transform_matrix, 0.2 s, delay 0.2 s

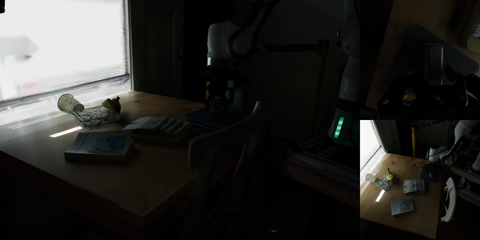R 419 247 74, 0 0 -100, 75 66 0, 64. Camera -438 1104 449, 75 -58 -33, -62 -79 0
matrix: -0.659 0.753 -0.003 0.419 0.753 0.659 0.004 0.247 0.005 0.000 -1.000 0.074; gripper: 0.064

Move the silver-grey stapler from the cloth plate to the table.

matrix: -0.656 0.755 0.005 0.420 0.754 0.656 -0.004 0.249 -0.006 0.001 -1.000 0.066
